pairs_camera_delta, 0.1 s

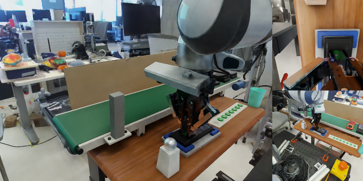R 129 103 452, -1 93 37, -61 -30 74, 16. Camera 295, 2 -93 -37

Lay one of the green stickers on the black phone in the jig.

position x=-3 y=-2 z=+3 rotation rx=-0.1 ry=+0.0 rz=+0.1 grip=-11
